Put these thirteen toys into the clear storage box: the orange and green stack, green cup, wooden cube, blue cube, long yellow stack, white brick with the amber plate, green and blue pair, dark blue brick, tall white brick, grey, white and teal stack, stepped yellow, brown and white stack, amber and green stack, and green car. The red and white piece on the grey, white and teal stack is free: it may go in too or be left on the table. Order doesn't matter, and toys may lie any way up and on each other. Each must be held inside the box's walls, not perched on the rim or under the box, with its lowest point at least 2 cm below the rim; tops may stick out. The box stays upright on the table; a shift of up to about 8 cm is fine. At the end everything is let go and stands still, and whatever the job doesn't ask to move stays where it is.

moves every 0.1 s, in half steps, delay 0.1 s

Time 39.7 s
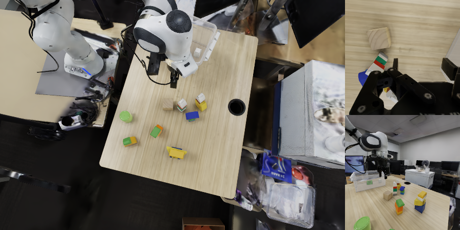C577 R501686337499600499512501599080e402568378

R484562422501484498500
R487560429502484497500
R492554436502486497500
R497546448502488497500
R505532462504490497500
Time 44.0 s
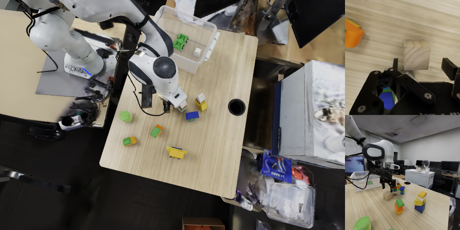C577 R493704318499600501500499600080e412572372

R506558494
R508548493
R509534491
R509522491
R509514491
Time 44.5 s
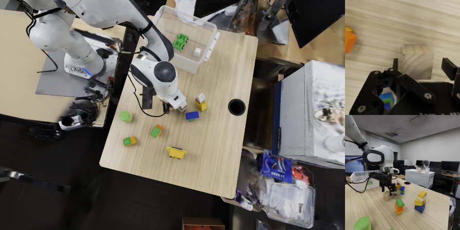C577 R492710318499600501500499600080e416573371

R509512491
R509512491497498498460
R506512494497500498460
R505510496498500499460
R504508497498500499460
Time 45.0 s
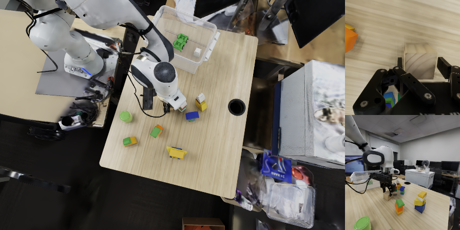C577 R493711317500600500500500600057e416574371

R502502501500500500460
R500502500500500500460
R500502500500500500460
R500502500500500500460
hold
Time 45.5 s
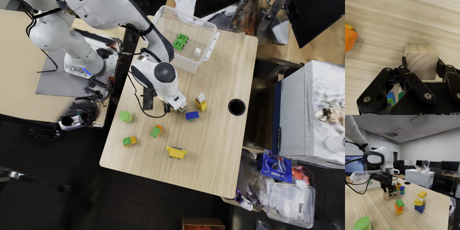C577 R494711317500600500499500600052e415573371

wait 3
R501488503
R500474504
R501450519500492500490
R502424533500486500490
R501392567499472502490
R496370597499460502490
R493358620499450502490
R482390593499462502490
R475394594499462502490
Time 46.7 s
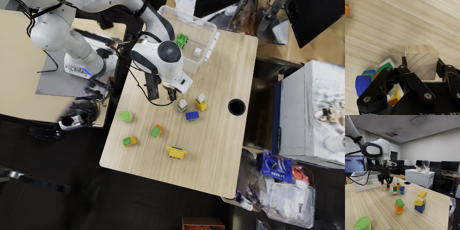C577 R499694332501600500478500598052e406569376

R471396594498458503490
R474386607497452505490
R476376620496446503490
R478372625495444502490
R478396614495448502490
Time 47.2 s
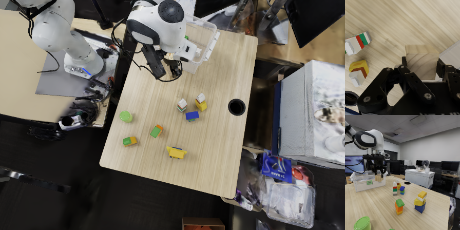C577 R499678353501600502451499587052e393566380

R478424597495452502490
R479454587494456503490
R480474581494456503490
R482486582494456503490
R481488583494456503490
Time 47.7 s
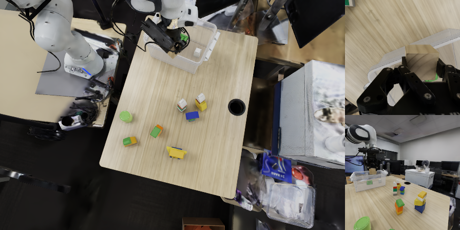C577 R499670373501600502427500569052e386565383

R480502581495458502490
R483516575495462502490
R483542555495470502490
R488564537496478500490
R492580523496482500490
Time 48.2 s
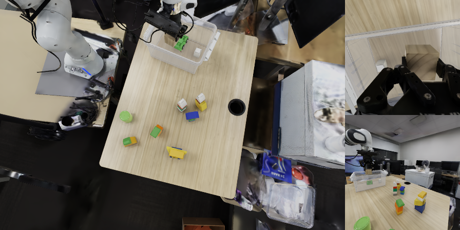C577 R498675388500600501414500551052e388565385

R495588518497486501490
R497590517497488501490
R498586520498488499490
R499584518498490499490
R498576515498492499490
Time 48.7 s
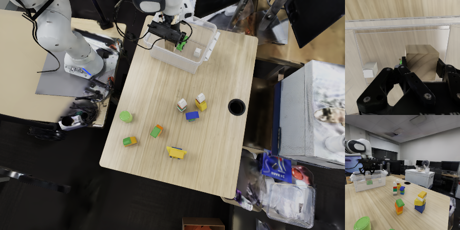C577 R498694392500600500410500544052e396566386

R499556511
R499546506
R500536504
R500530504
R498518503
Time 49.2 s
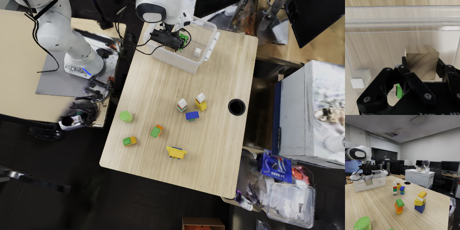C577 R498705392499600500409500542052e404568387

R498514503
R498510503
R498510503
R497508505
R495508504
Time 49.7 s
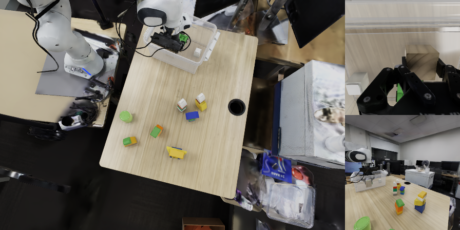C577 R498709392500600500409500542052e408569387

R497508505
R497506505
R497504505
R495502504
R495502504
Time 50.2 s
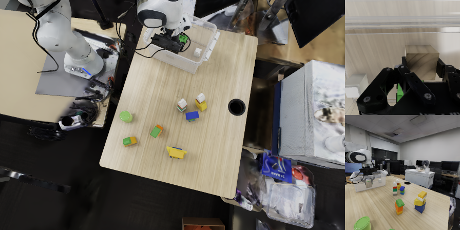C577 R498710393500600500409500542052e409570387

R495502504
R495502504
R495502504
R495502504
R494502503
R494502503
R494502503
R494502503500500500524
R495502502500500500524
